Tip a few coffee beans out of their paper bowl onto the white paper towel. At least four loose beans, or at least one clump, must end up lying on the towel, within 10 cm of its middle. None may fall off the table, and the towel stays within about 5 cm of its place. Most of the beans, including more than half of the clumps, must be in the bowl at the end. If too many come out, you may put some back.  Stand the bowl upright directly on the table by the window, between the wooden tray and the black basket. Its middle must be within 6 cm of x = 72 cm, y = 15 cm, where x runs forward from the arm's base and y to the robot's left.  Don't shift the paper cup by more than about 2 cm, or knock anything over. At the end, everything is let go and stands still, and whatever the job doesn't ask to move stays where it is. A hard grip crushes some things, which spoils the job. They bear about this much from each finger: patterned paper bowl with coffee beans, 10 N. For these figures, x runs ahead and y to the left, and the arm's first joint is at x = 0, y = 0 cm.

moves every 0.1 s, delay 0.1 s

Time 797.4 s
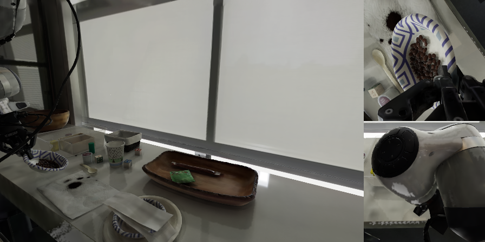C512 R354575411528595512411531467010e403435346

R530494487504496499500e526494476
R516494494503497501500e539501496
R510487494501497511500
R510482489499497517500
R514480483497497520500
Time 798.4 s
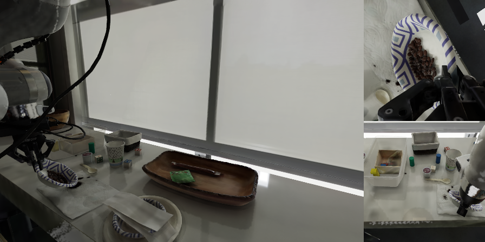C512 R377576392510599504411511456010e437438325

R511485516493501529500
R508486521490503525500
R508486524489504520500
R507486525490504515500
R505488525490504511500e524534515
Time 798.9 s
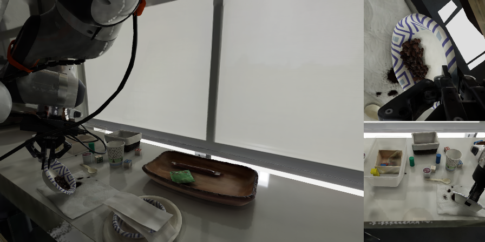C512 R383573392477597490412475460010e461457312

R504490523490503508500
R503492522490503506500
R504492522489503505500
R505493521489503504500
R505494520491503503500
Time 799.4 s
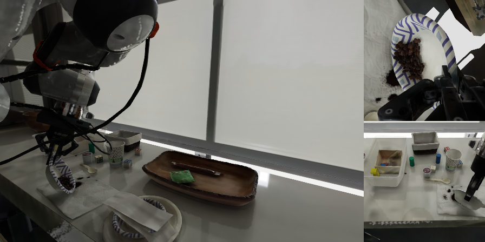C512 R385571395468592479413462468010e465463316

R504495518494502503500
R503496515496501502500
R503496512498501502500
R503497511
R502497511
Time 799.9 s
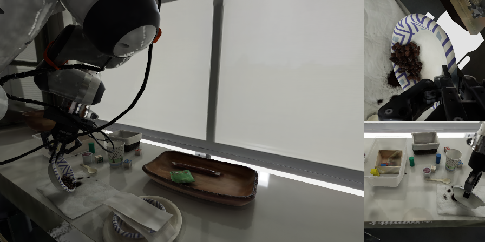C512 R385571398466591474413460472010e466464320

R503497511
R502497510
R500498507
R499499503
hold
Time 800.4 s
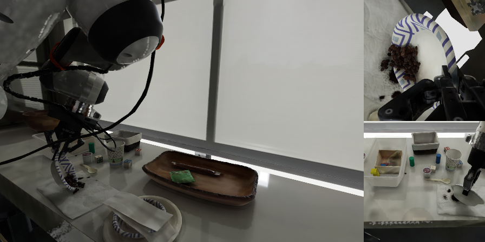C512 R386570400464590474414458473010e467466322

hold
hold
hold
hold
hold
hold
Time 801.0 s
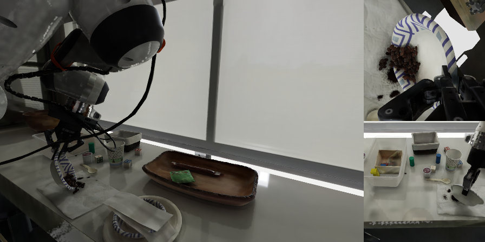C512 R386570400464589474414457473010e468467322

hold
hold
hold
hold
hold
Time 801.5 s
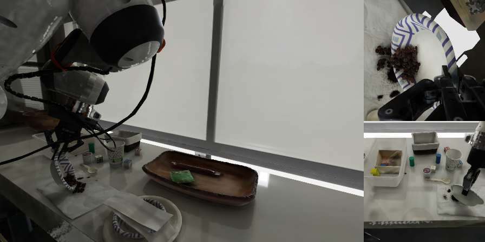C512 R386570400464589474414457473010e468467322

hold
hold
hold
hold
hold
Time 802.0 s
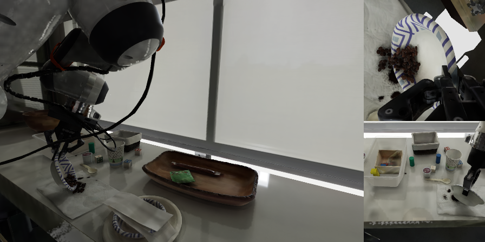C512 R386570400465590473414458472010e467467322

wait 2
R496499499502500497500
R492500498503500493500
R485498494507500486500
R480497492510500480500
R479492490512499476500
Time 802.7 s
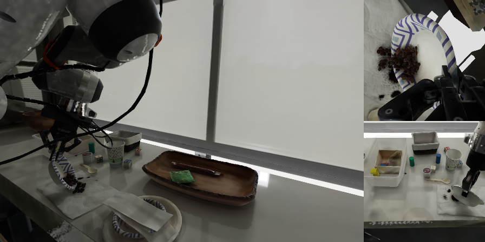C512 R384570399471593477411465471010e465464322

R480488489512498474500
R484477491513497474500
R486468493514496474500
R493455497515494475500
R501444500515493477500e486485486
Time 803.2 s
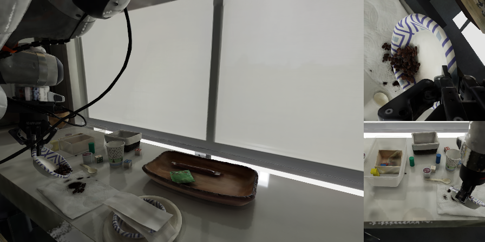C512 R374562394502600491407499464010e454450323

R516448513515490480500e498496484
R526454524515489483500
R535468533513489488500
R539477537511488491500
R540484537509488493500
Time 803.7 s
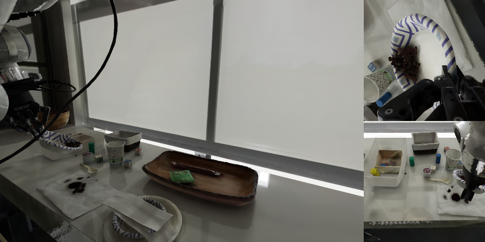C512 R381548398530595512417532454010e448444318

R540490536508488495500e523519486
R538495534507488496500e525521488
R537499534506488498500
R526499526504491500500
R525501527504491501500
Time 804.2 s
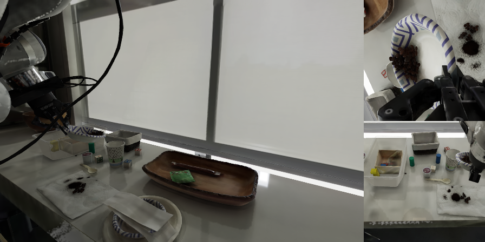C512 R396547410538589526429546446010e451447314

R525502530505490501500
R530504535506489500500
R524502528505492501500
R525503529504492501500e516516495
R526502532505491500500e516517497
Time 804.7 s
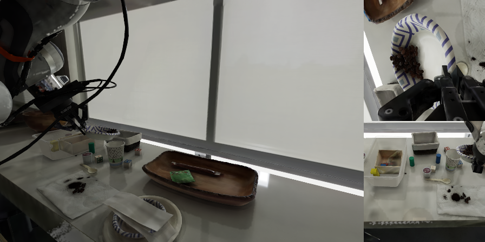C512 R407550418539585535438552442010e454449311

R530503537506490500500
R525501532504493501500
R527501534504493501500
R528501537505492500500
R532502542506491499500
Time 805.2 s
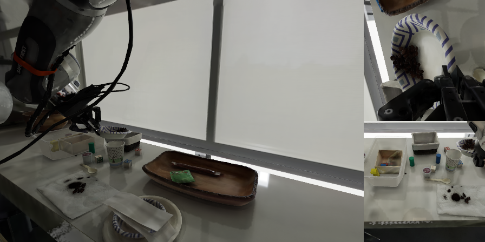C512 R417553427538582543446557438010e457452310

R526502534504493500500
R527503536504493500500
R527503539505492500500
R531504544505491499500
R524504537504493500500
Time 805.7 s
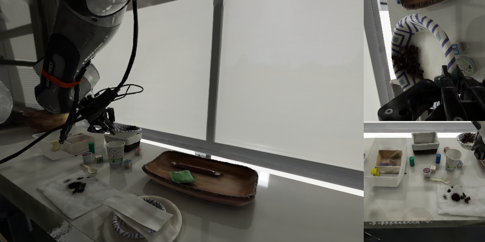C512 R427554436537578550454562437010e459454311

R524506538504493500500
R524508541504493500500
R527510545505492499500
R521509538504494500500
R520517536503494501500
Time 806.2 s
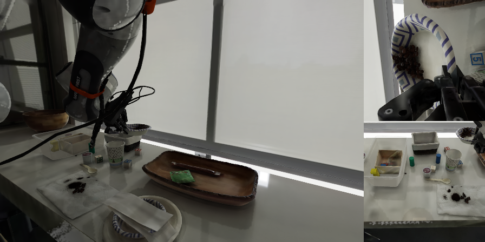C512 R437557446536574557463567436010e462458315

R519525535503494501500
R521532537503493501500
R515528531503495502500
R511534528502495502500
R508540526502496502500
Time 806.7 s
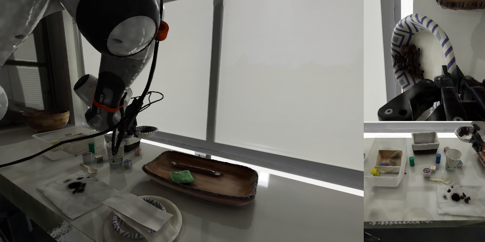C512 R446564456534570562470571436010e467466321

R509548525502496502500
R505541521501497503500
R502545518501498504500
R500547516501498504500
R499549515501498503500
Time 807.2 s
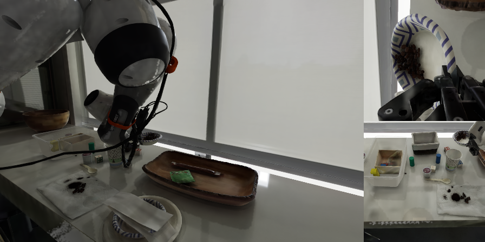C512 R450576461533569565474573436010e471476326

R498545513500499504500
R496542512500500504500e505530520
R495537510500500504500e503525519
R495533509501500503500
R495530508501500503500
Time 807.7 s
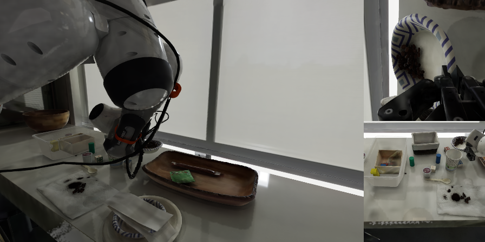C512 R451587463531569566476573436010e474484329

R495527506500500503500
R494526505500501504500
R494525505500501504500
R493525505500501503500
R493526505500500503500
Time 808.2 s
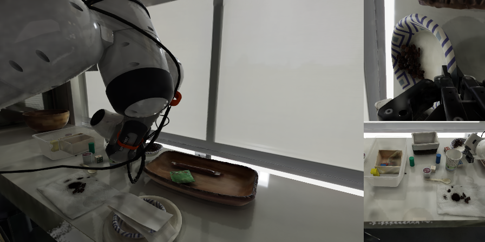C512 R452591464531568566476573436010e474488331

R493524504499501503500
R493521504499501503500e499510513
R493518504500501503500
R494516504
R494516503
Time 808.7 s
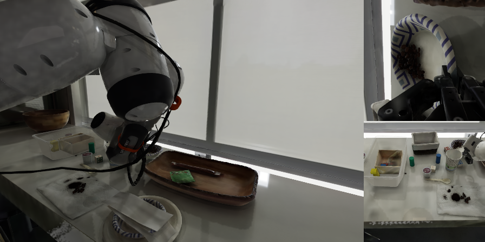C512 R452594464531568566475573436010e474489332

R494516503
R494514503
R495510503
R498505502
hold
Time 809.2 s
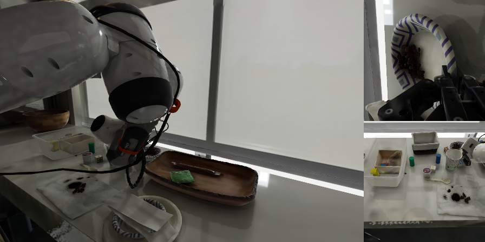C512 R450598465530569566474573436010e474491334

hold
R501498498
R500498498
R500498498
R500498498
R500498498
R500498498
R500498498
R500498498
R500498498499500500519
R500498498499500500519
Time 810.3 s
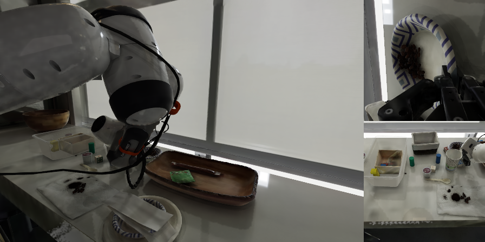C512 R450598465530569566473572437011e474492335

R500498498499500500517
R500498498499500500508
R500499498
hold
hold
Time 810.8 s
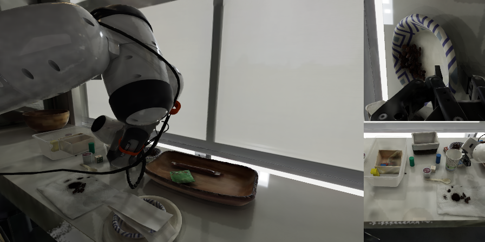C512 R450598465530569566473572437029e474492334

hold
hold
hold
hold
R499497498
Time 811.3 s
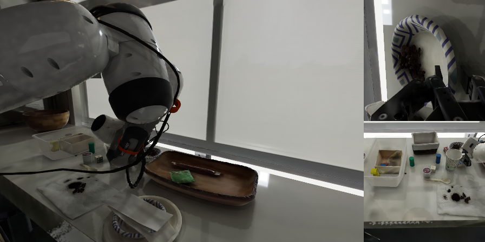C512 R450598465530569566473572436029e474491334

R497494495
R494483488
R493473481
R492459475
R493448471
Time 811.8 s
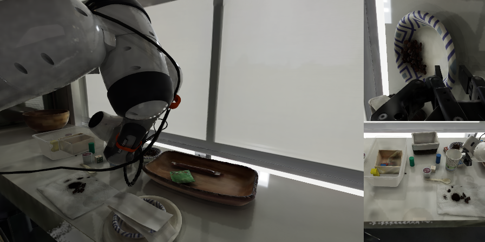C512 R447593462528570566472572436029e474487331

R495441472
R497438474500500497500e476435472
R499450480500500497540e476443480
R502461486500500496540
R504477492500501497540
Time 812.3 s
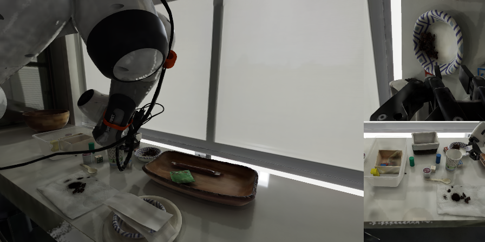C512 R444574454527570566472571436036e470472321

R505487497501501498540
R505492501501502499539
R505494502502502500530
R505494504502502501521
R505493504502502501512
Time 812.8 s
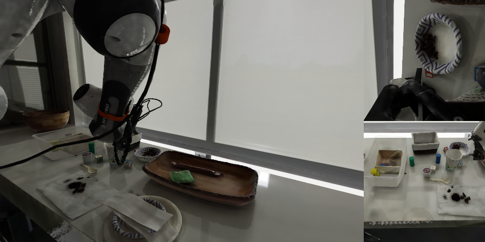C512 R443571452529570565475571434080e467465320

R505493504502502500500
R505494504
R504496504
R502498503
R501499502
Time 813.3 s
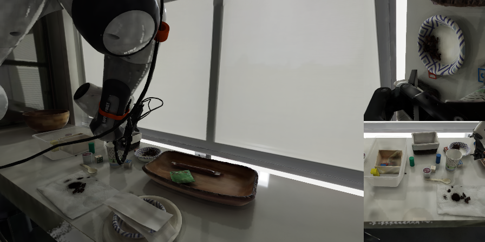C512 R445569453530569566473572436088e466465320

hold
hold
hold
hold
hold
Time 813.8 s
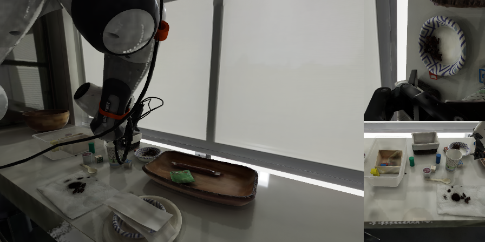C512 R445569453530569566473572436088e466464320

hold
hold
hold
hold
hold
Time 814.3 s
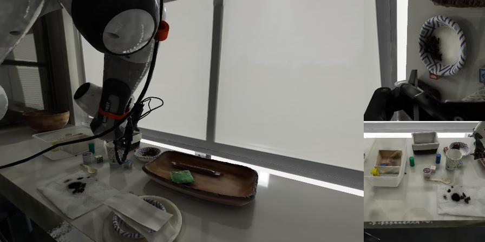C512 R445569453530569566473572436088e466464320

hold
hold
hold
hold
hold
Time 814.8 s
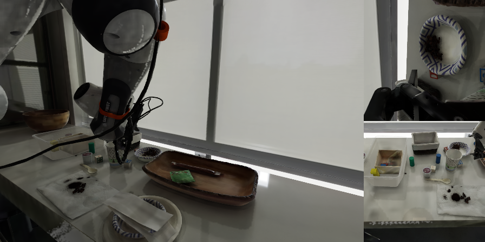C512 R445569453530569566474572436088e466464320

done
